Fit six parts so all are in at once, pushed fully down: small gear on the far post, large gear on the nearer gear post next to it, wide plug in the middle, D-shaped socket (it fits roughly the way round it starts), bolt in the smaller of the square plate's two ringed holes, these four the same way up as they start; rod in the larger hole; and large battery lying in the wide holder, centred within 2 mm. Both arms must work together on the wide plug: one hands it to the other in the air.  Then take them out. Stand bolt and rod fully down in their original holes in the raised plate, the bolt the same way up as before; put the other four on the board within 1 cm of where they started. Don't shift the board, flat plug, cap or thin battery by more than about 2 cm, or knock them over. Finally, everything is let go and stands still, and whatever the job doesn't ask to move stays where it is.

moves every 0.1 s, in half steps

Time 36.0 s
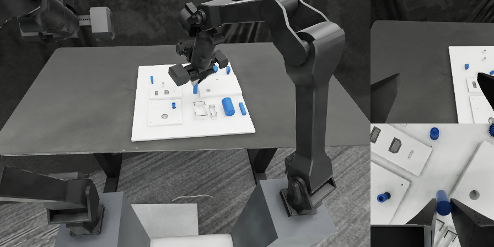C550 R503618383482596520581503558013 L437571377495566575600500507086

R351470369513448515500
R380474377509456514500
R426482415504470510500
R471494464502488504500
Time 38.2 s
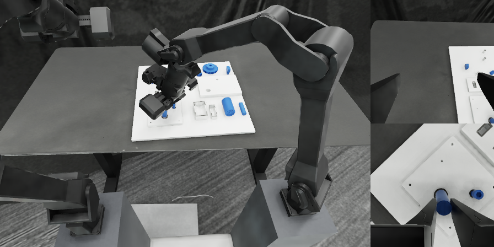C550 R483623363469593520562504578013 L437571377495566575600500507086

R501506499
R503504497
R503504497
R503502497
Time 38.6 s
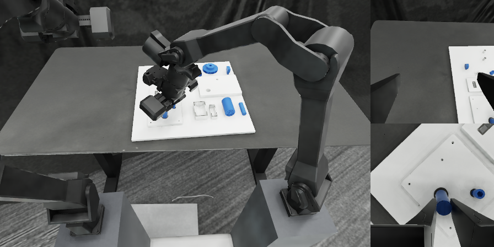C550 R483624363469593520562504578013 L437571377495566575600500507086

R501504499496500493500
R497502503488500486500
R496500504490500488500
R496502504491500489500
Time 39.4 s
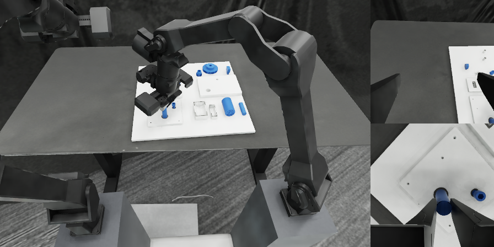C550 R482625364482598509563505577013 L437571377495566575600500507086

R497508500
R499508501
R500506500
R500504500
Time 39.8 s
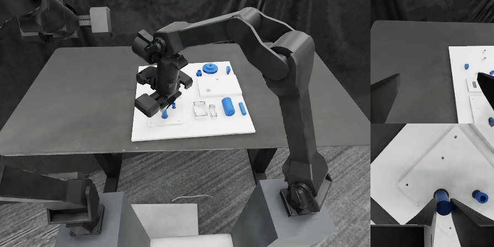C550 R482626364482598509563505577013 L437571377495566575600500507086

hold
hold
R500502500500500500516
R500502500500500500516
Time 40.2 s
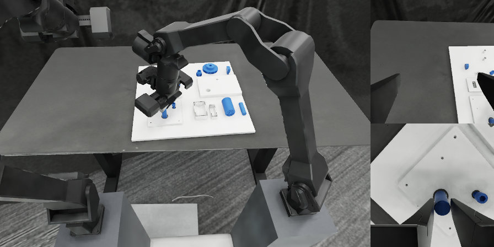C550 R482626364482598509563505577024 L437571377495566575600500507086

R500502500500500500510
hold
hold
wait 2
R500490500
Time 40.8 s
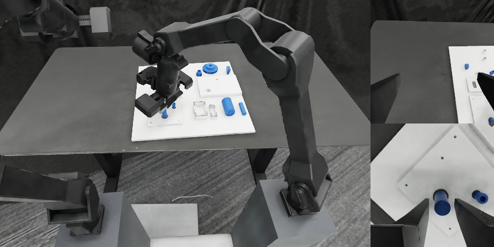C550 R482626364482598509563505577028 L437571377495566575600500507086

R500478500
R500474500
R500474500
R500474500500500500520
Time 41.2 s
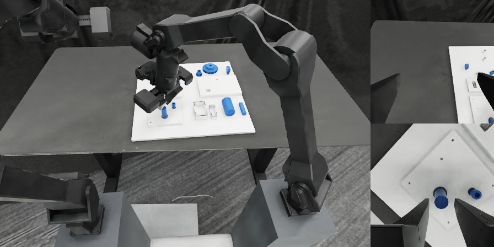C550 R482622364482598509563505577028 L437571377495566575600500507086

R500474500500500500520
R500484500500500500509
R500494500
hold
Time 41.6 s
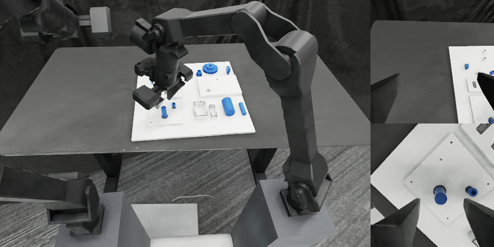C550 R482619364482598509563505577049 L437571377495566575600500507086

hold
R503502520503506503500
R519508573509518505500
R544516642516532512500
R580522695522544515500
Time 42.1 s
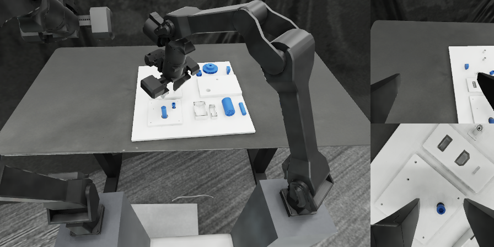C550 R488622383479596518574504567049 L437571377495566575600500507086

R617524719526552516500
R647522714527554515500
R660518689526550511500
R645514644523540508500
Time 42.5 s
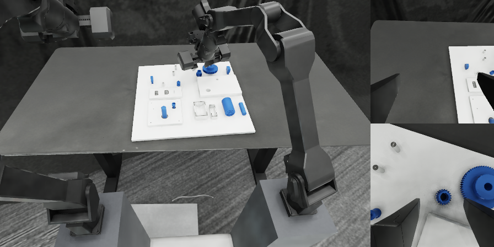C550 R516627422481589542593501538049 L437571377495566575600500507086

R598510585514524505500
R540504533506510503500
R506500506
hold
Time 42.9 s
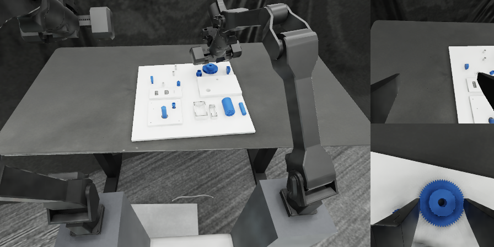C550 R525628430484586548595501531049 L437571377495566575600500507086

hold
hold
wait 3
R499508501
R499514501
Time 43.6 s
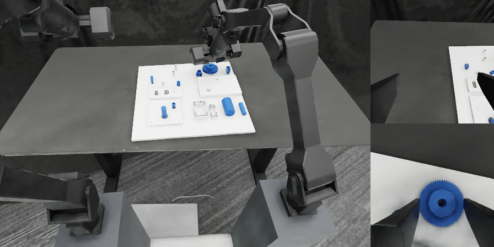C550 R525628430484586548595501531049 L437571377495566575600500507086

R499520501
R499520501
R500514500
R500510500
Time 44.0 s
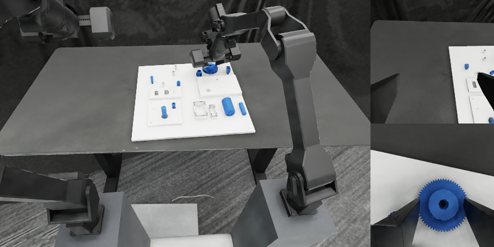C550 R525631430484586548595501531049 L437571377495566575600500507086

R500504500500500500475
R500504500500500500475
R500502500500500500490
R500500500500500500494
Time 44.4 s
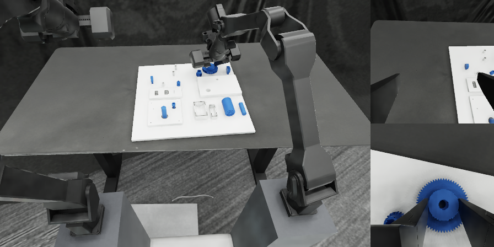C550 R524632430483586548595501531030 L437571377495566575600500507086

R501502499500500500494
R501502499500500500494
R500502500500500500504
R500500500
R500488500
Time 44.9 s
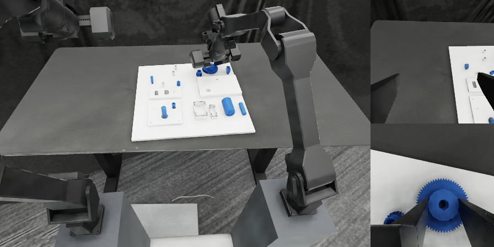C550 R525632430483586548595501531030 L437571377495566575600500507086

R501478499
R500472500
R499470501
R499472501
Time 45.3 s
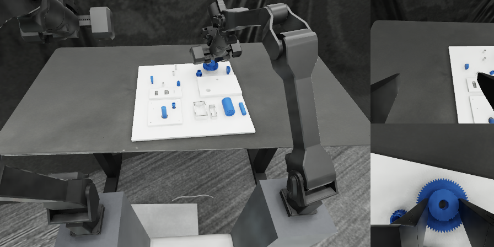C550 R525628430484586548595501530030 L437571377495566575600500507086

R499472499
R499482499
R499492501
hold
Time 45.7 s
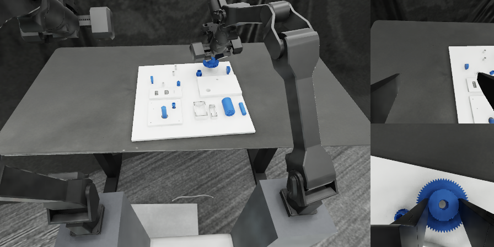C550 R525624430484586548595501530030 L437571377495566575600500507086

hold
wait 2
R452500496499492499500
R347500475500472497500
R267502446501456496500
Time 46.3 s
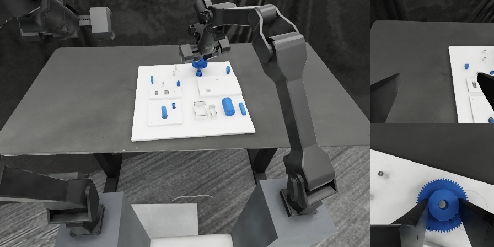C550 R506624427479587546591500542030 L437571377495566575600500507086

R296504438501462496500
R407504467500482497500
R486500498
R506500506
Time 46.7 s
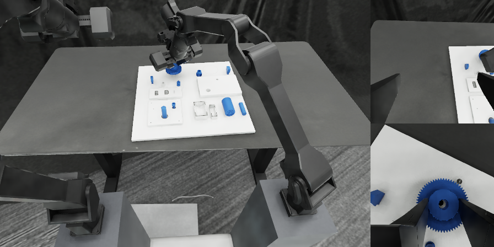C550 R488625421475587542585499553030 L437571377495566575600500507086

hold
hold
hold
hold
R501506501
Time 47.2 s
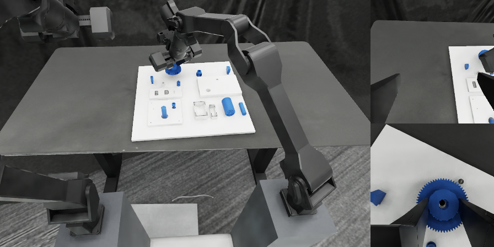C550 R487625421475587542585499553030 L437571377495566575600500507086

R502510504
R500508503
R500510500
R500510500
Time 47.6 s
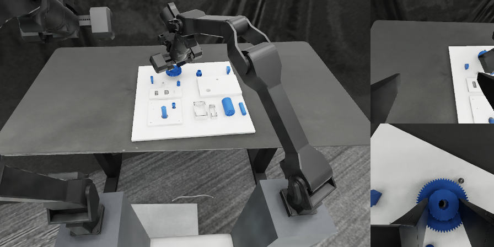C550 R488627421475587542585499553030 L437571377495566575600500507086

R500504500
R500506500
R500508500
R500510500
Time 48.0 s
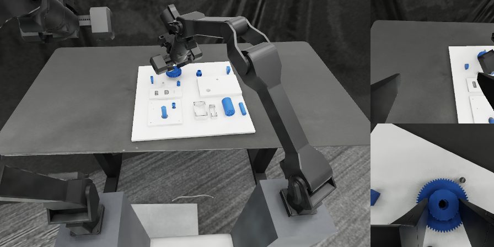C550 R488629421475587542585499553030 L437571377495566575600500507086

R500506500
R500506500
R499506501
R500510500
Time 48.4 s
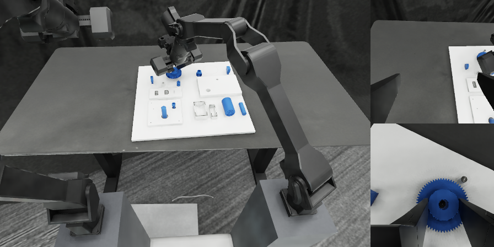C550 R488630421475587542585499553030 L437571377495566575600500507086

R500506500
R500506500
R500506500
R499508501
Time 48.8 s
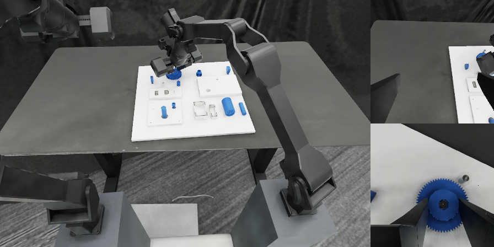C550 R488631421475587543585499553030 L437571377495566575600500507086

R500506500
hold
R500504500
R499504499
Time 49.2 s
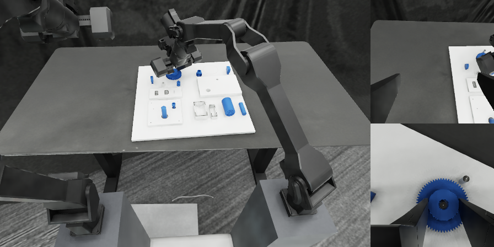C550 R487631422474587543585499553030 L437571377495566575600500507086

hold
R500502500500502500515
R500502500500502500515
R499502499499500499510
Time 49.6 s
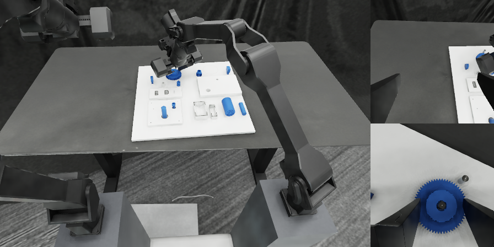C550 R488632422475587543585499552046 L437571377495566575600500507086

hold
hold
hold
hold
R500488500
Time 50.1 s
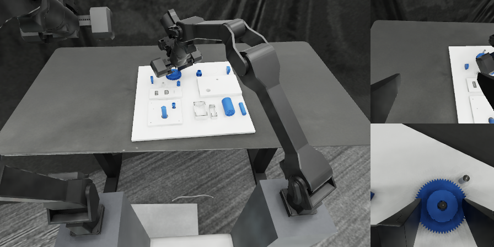C550 R488632422475587542585499552045 L437571377495566575600500507086

R500478500
R500472500
R500468500
R500480500
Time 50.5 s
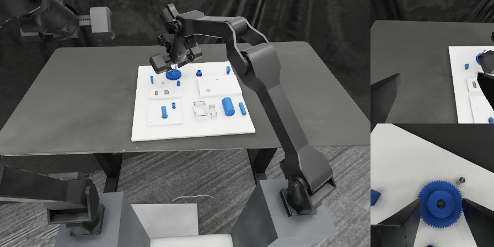C550 R488628421475587542585499552045 L437571377495566575600500507086

R501492501
hold
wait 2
R506496503501502501500
R519498507503504503500
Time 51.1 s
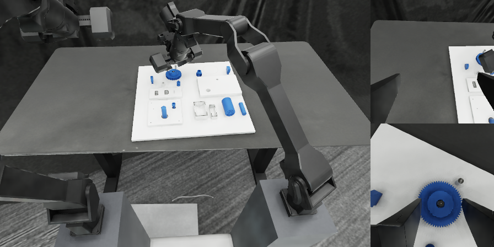C550 R488627422475587543585499552045 L437571377495566575600500507086

R540500510507506504500
R557500510509510505500
R568502507510512507500
R575502502509512508500
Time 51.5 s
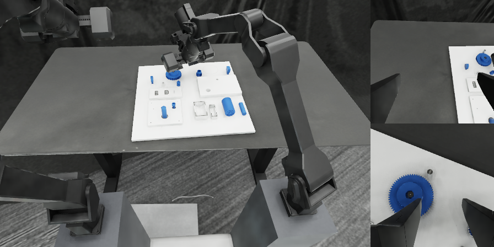C550 R498627423475584549588499547045 L437571377495566575600500507086

R575502497510510507500
R568504490510510507500
R553502487509508505500
R534502491504504504500
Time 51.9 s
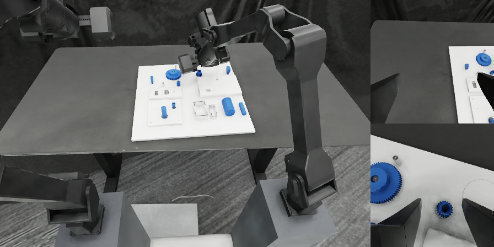C550 R511627422475579556592500540045 L437571377495566575600500507086

R513500495
hold
hold
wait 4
R500506500500500500485
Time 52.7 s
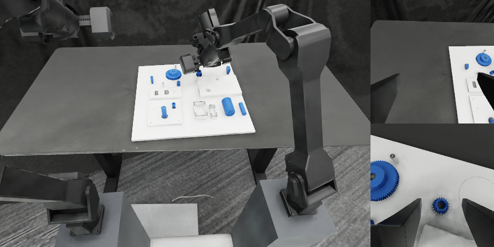C550 R513627421474578557592501540039 L437571377495566575600500507086

R500512500499500499485
R499512501
R499508501
R499506501
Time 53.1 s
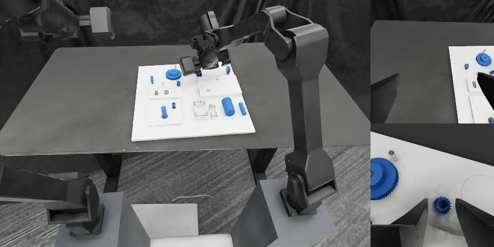C550 R513629421474579556592501540030 L437571377495566575600500507086

R499508501
R499510499
R499512499
R500508500
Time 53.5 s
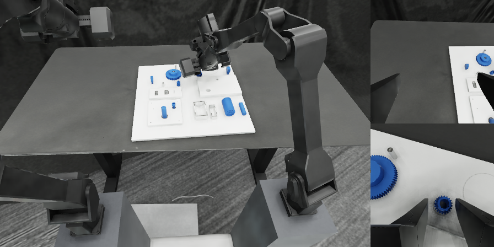C550 R512631421474579556592501540030 L437571377495566575600500507086

R499506501
R500506500
R500506500500500500478
R500502500500500500478
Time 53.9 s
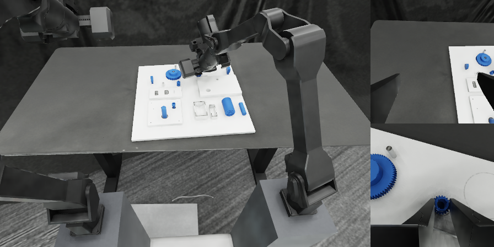C550 R512632421474579556592501540014 L437571377495566575600500507086

R500500500500500500491
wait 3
R500500500500500500505
R500498500
R500492500
R500484500
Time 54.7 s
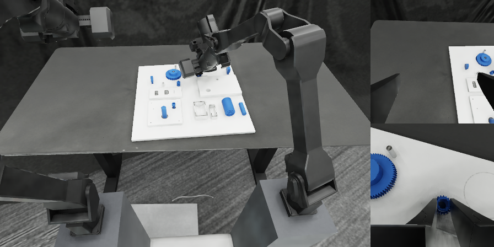C550 R512631421474579556592501540012 L437571377495566575600500507086

R500488500
R500492500
hold
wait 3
R493498504
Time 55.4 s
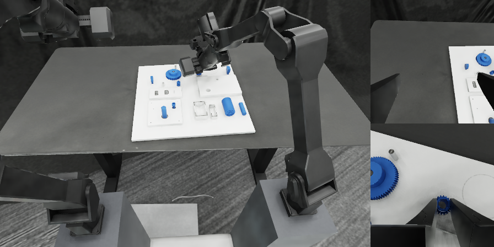C550 R512630421474579556592501540012 L437571377495566575600500507086

R476492516503496500500
R457486528503494500500
R437480534501492499500
R426478534500490500500
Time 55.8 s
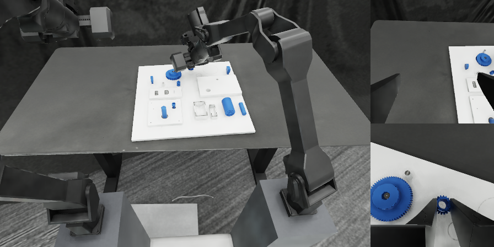C550 R503627427472578556590501544012 L437571377495566575600500507086

R426478531500490500500
R433484521501492499500
R445486514503494500500
R465494508
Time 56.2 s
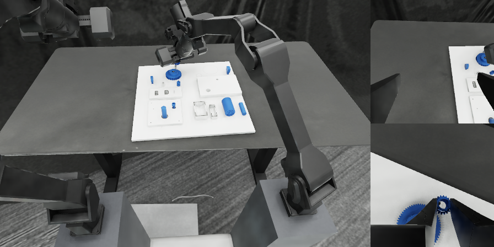C550 R490624431469578555587500549012 L437571377495566575600500507086

R486498503
hold
hold
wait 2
R501508501
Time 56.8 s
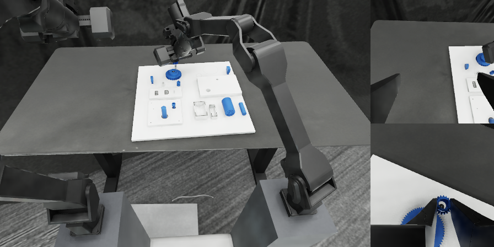C550 R489624431469578555587500549012 L437571377495566575600500507086

R501514501
R501514501
R500514500
R500510500
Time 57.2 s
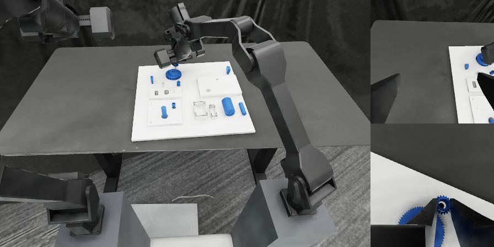C550 R490627431469578555587500549012 L437571377495566575600500507086

R500510500
R500506500
R500506500
R500508500
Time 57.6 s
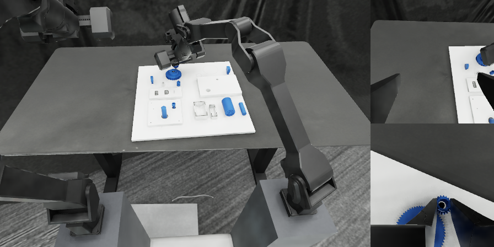C550 R490628431469578555587500549012 L437571377495566575600500507086

R500508500
R500508500
R500508500
R499508501
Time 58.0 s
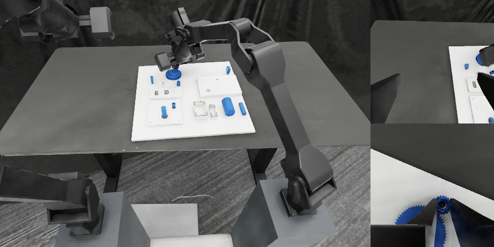C550 R490630431469578555587500549012 L437571377495566575600500507086

R500508500
R500508500
R500508500
R500506500
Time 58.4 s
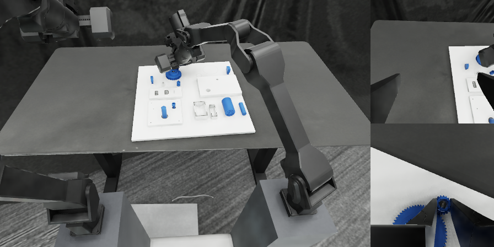C550 R490631431469578555587500549012 L437571377495566575600500507086

R500506500
hold
hold
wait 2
R500502500500500500516
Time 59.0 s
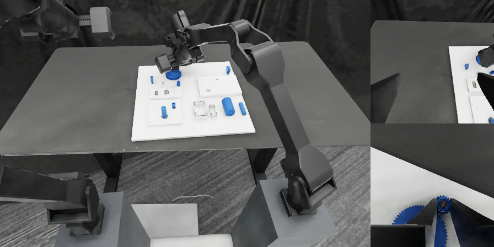C550 R489632431469577555587500549012 L437571377495566575600500507086

R500502500499500499516
R500500500500500500509
hold
hold
